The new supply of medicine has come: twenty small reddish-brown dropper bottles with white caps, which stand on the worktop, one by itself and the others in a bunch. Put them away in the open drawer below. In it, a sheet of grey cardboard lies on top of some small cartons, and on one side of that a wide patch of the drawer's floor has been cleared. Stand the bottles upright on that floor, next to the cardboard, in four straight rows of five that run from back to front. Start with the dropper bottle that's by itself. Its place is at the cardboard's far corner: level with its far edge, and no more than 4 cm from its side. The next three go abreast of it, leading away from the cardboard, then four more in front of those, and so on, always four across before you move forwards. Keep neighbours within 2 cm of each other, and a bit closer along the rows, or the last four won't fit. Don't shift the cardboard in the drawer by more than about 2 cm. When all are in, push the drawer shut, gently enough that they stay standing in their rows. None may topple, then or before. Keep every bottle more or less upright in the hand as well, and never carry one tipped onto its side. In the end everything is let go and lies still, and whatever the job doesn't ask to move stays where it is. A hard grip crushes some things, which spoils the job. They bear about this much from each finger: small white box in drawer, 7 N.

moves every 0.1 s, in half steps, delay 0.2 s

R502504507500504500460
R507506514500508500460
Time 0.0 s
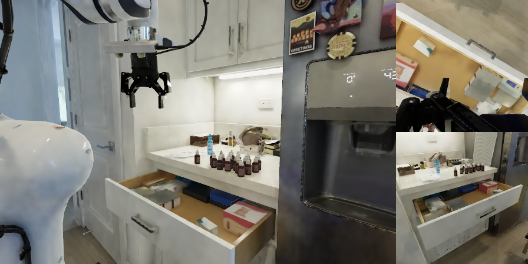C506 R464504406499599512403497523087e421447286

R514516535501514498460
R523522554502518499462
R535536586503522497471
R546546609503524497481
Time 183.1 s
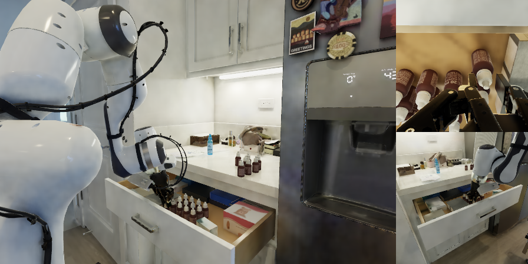C506 R469604462521595522428500569029e439457376

R502374484
R513346481
R525328478493498502500
R550328476493494504500
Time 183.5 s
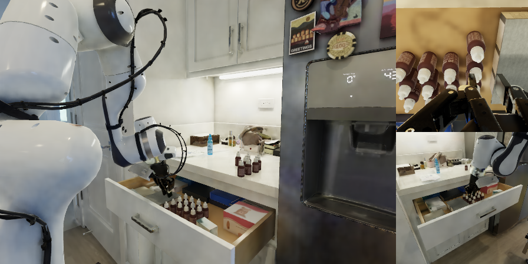C506 R471586464522595523429500570029e439450366

R571336475490490506500
R596360480488484507500
R615380489485480509500
R629408499485476510500
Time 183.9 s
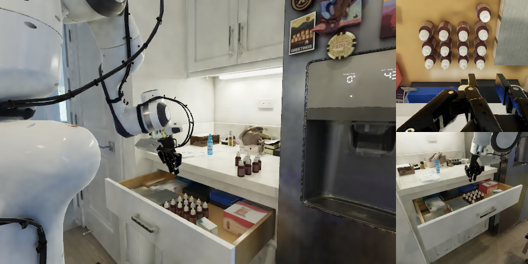C506 R482564463522595522427500569029e441444354

R638426510484472512500
R647448516484468512500
R653464524484466512500
R659482532484466514500
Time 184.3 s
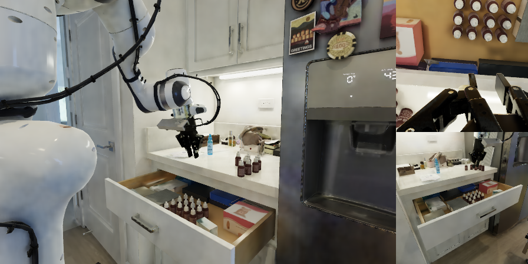C506 R504549461517597519421502561029e445443350

R662494539484466514500
R662504545484466514500
R661510549486466515500
R642518548488468513500
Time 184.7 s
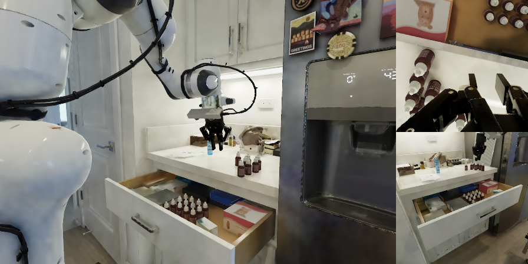C506 R529543460512598514414504550029e453448358

R625522550490470514500
R587530548493476513500
R556536546496480514500
R524532542499484512500
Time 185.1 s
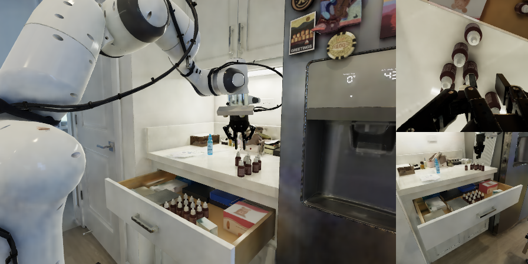C506 R551544462509599508409505540029e464458368

R503524536501488513500
R490514528501490511500
R485508525503490511500
R484506521503492511500
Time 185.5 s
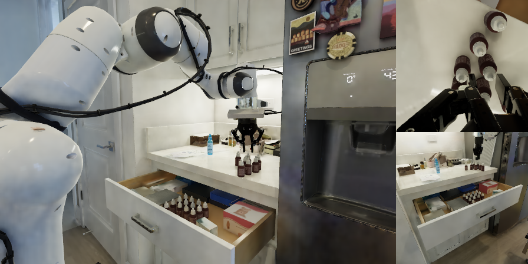C506 R556547464508599506408505538029e469465373

R483508516503492511500
R488508513502494509500
R494508509501496504500
R498506506
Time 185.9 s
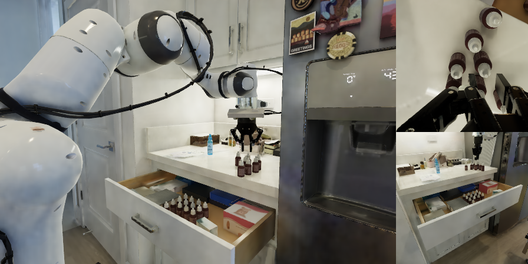C506 R554547466504600508406501535029e470467374

R499502504
hold
hold
R499498498
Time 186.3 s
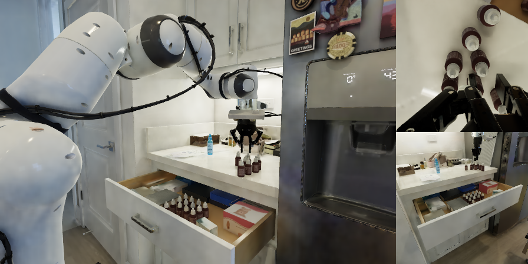C506 R554548467503600508406500534029e471468374

R499498496
R499500496
R499500496
R499500496
R499500498
R497500497
R499512498
R499526498
R499536498
R500542500
R503540505
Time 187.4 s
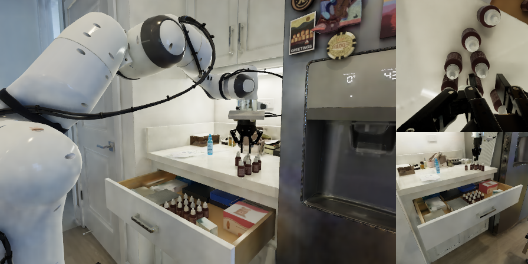C506 R554550466502600507406500534029e471468375

R506536508
R506530510
R505526512
R505518512
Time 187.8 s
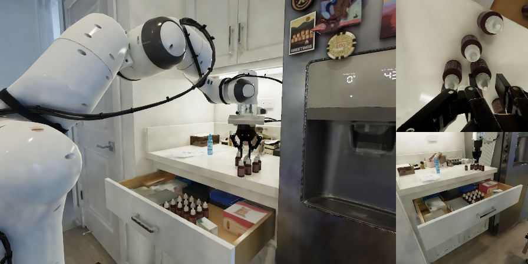C506 R554555465502600506406500535029e471469375

R505512512
R505508512
R505508512
R504508509
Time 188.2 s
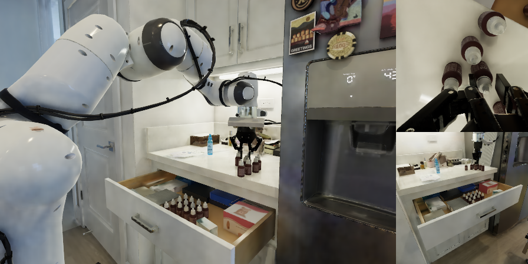C506 R554556466503600507406500535029e471469375

R503506505
R501504502
hold
hold
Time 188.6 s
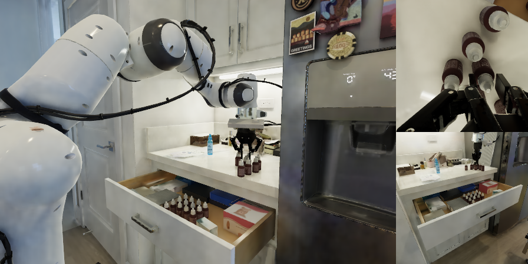C506 R554557467504600508406501535029e471469375

hold
hold
R500498500499498502471
R500498500499498502471
R500498500500500500475
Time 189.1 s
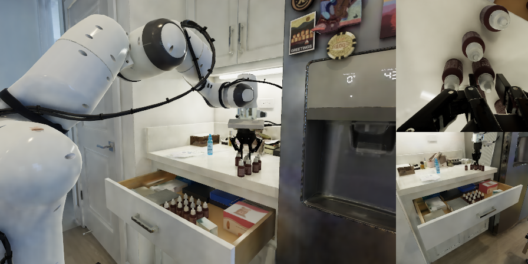C506 R554557467503600508406501534025e471469375

R501498498500500500481
R501498498500500500481
R501498498500500500481
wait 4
R501496498
R501492498
R500480500
R500468500
R488452497
R477442492
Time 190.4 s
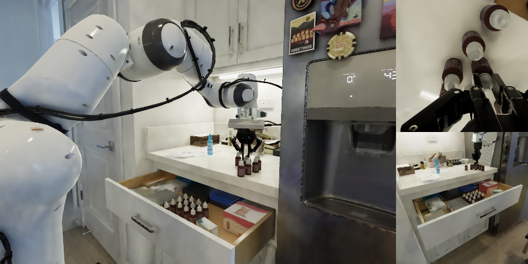C506 R555556467504600509406501534019e471469375

R441448482497506503490
R405460477497510503490
R360480465495516503490
R327494456495520503490
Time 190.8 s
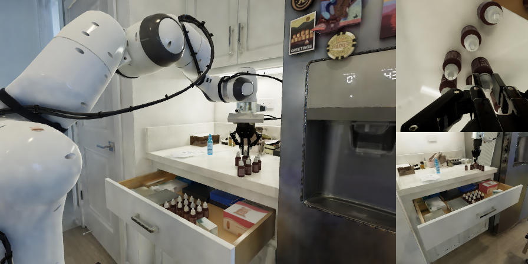C506 R552549468504599510406500534019e468465373

R313504447496524499490
R308510437497526497490
R309520431497528495490
R312528430497528495490
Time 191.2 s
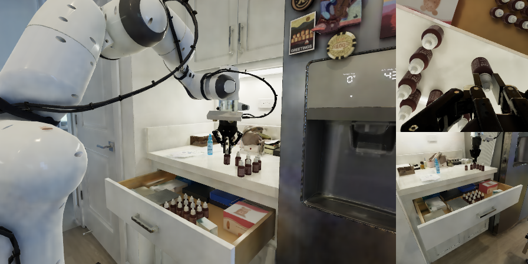C506 R527550466501600509409497542019e458455367

R318544431498528493490
R325556435500528494490
R338576441500528494490
R351592446502526494490
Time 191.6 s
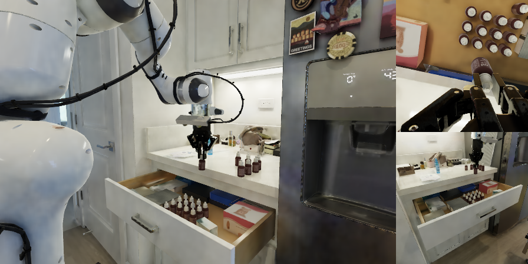C506 R500556460502600507415498553019e448447358

R380614454502526494490
R404630462502524494490
R439630473500522494490
R467630485500520494490
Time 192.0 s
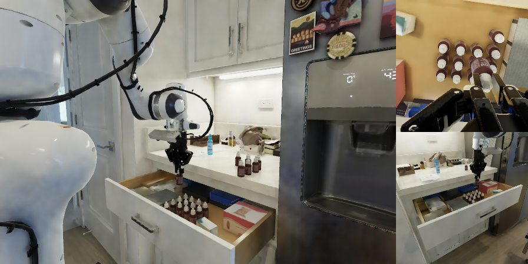C506 R480572454503600507422498563019e443445356

R486616498499514496490
R497604505501510496490
R499586512501508496490
R498574514501506496490
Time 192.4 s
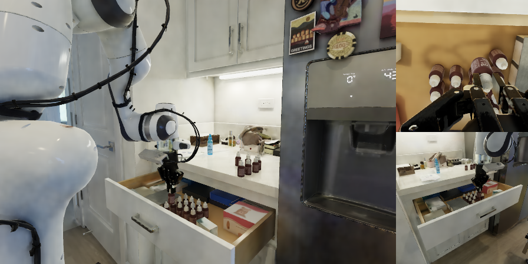C506 R475590451505600506426499568019e443448363

R498560516
R499550518
R499540520
R500536523
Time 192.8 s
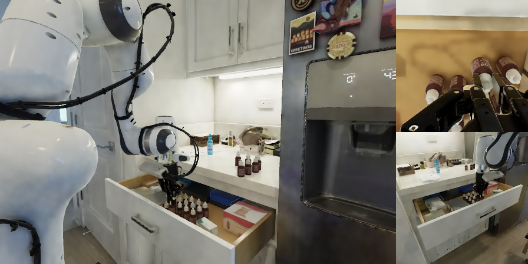C506 R476600450506600506427500568019e445453370

R498530522
R499528520
R497520518
R497514518
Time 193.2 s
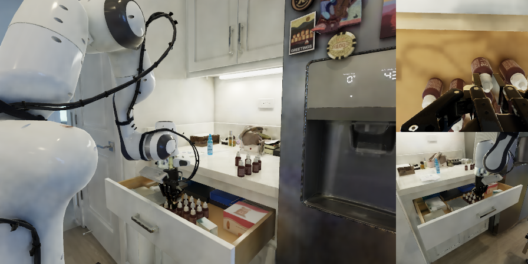C506 R476603451506600506427501568019e445455373

R495510517
R496506515
R496506515
R496506514
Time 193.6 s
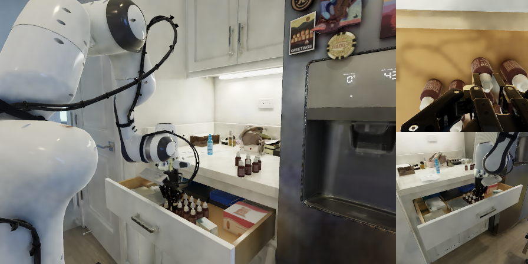C506 R476604451506600505427501568019e445456374

R497506512
R498506508
R501504504
hold
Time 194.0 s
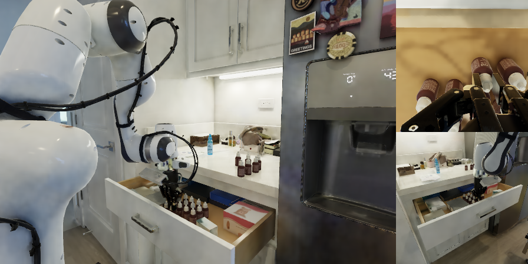C506 R476605453506600506428500570019e445457375

hold
hold
hold
hold
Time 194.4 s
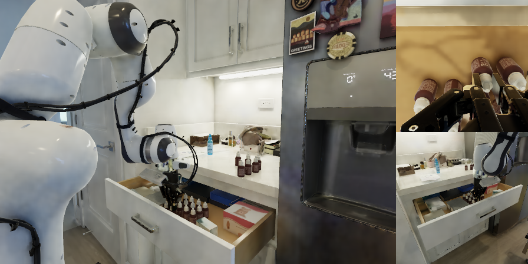C506 R476605453506600506428500570019e446457375

hold
hold
hold
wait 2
R501498498500500500514
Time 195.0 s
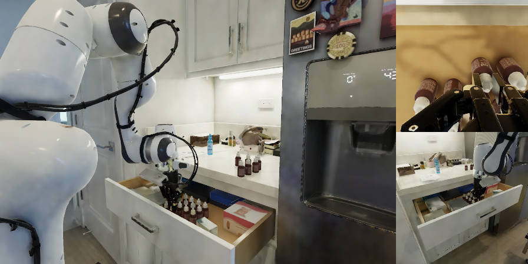C506 R476605453506600506428500569019e446457375

R501498498500500500511
R501498498500500500511
hold
hold
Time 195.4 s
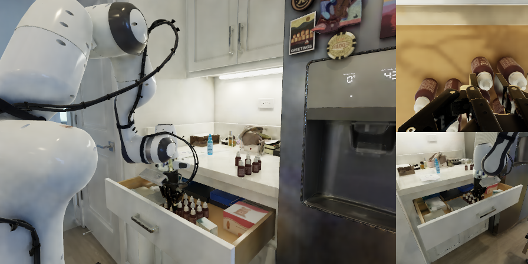C506 R476605453507600506428500569030e446457375

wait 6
R499488498
R499478498
R499452498
R497428495
R499388489
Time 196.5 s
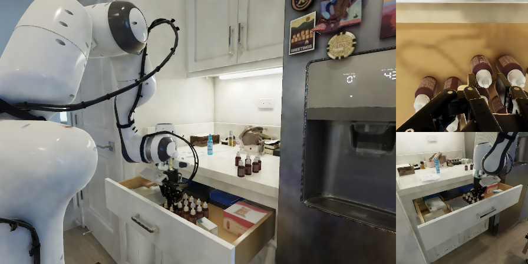C506 R476603455507599507428500569030e445456373

R502356486
R519330491496500501506
R534316497496500501506
R563322513498500501506
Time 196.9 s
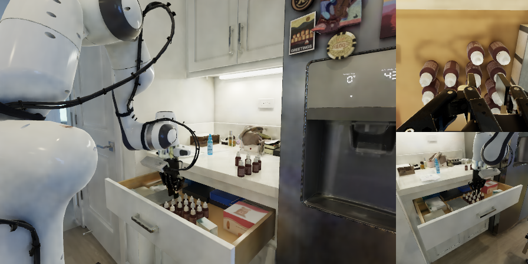C506 R478583456507599508428499569033e444449363

R586336527498498499500
R614366545499494498500
R634392558499492496500
R648424572499492496500
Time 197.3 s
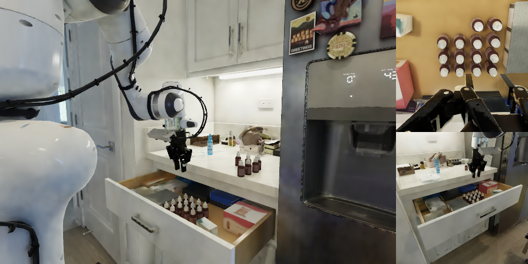C506 R489560459509599510429499571037e444444355

R656446583501490496500
R663472595501490498500
R665488604501490498500
R665502610502490499500
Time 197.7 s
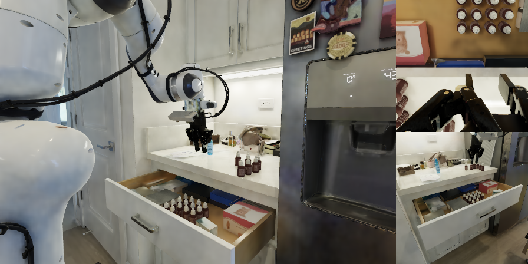C506 R512545467514598514429500570037e449447358

R664510614502488499500
R647518607502488501500
R633524601502488501500
R595534587501490502500
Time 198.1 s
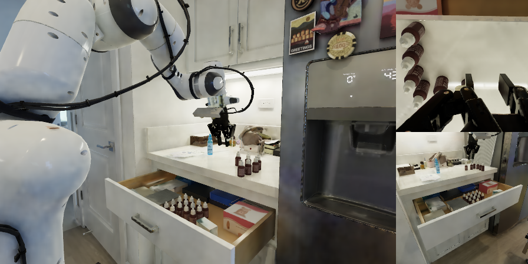C506 R537542478518597517428501569037e458457369

R563542575501490504500
R528538557500490506500
R505528543500490506500
R491520533500490506500
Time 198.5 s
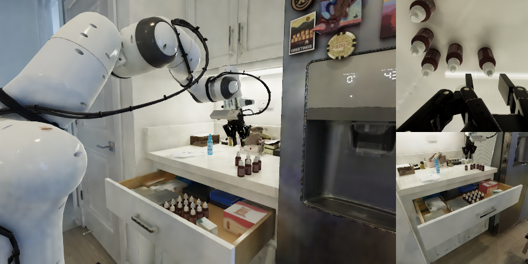C506 R552545485520596517428502569037e466468378

R485514525500490508500
R482512520500490508500
R483514516500490508500
R490514516498492506500
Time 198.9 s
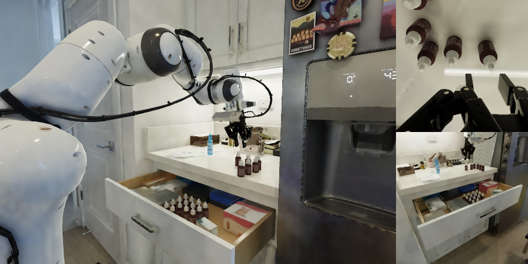C506 R552546487518597518426501568037e468472380

R495512511
R498506508
R501502504
hold
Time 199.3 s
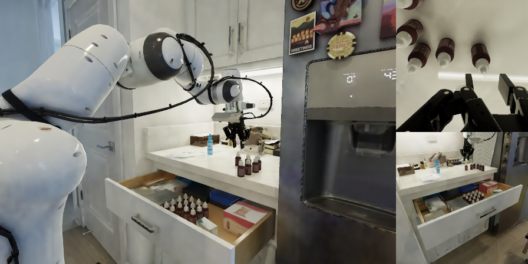C506 R551548489516597518424500565037e468474381

R501496496
R499496496
R499498496
R497498495
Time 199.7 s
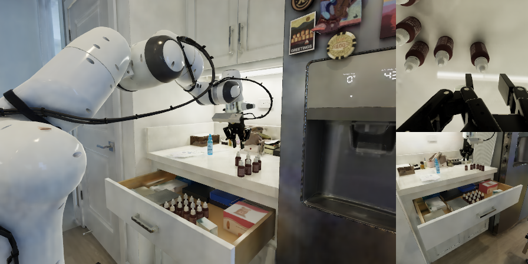C506 R551548490516597518424500565037e469475382

R497498495
R497498495
R497498495
R497498495
R497512495
R497526497
R497536497
R498540499
R501538504
R504534509
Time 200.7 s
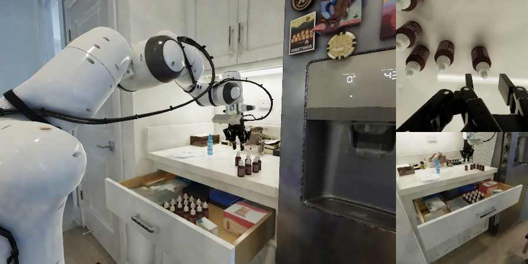C506 R550552488515598516424501565037e469475382

R505530512505500497500
R505528514505500497500
R504522516507500496500
R504516516507500496500
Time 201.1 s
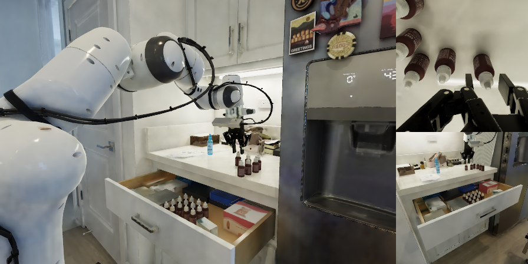C506 R550555487514598515424501566037e469475382

R504512516505500495500
R503508513
R503506513
R503506513
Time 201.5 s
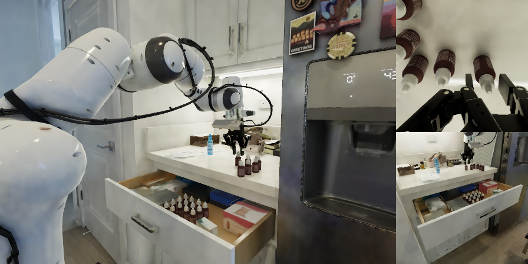C506 R550556487515598516425500566037e469475382

R503508511
R502506507
R501504504
hold
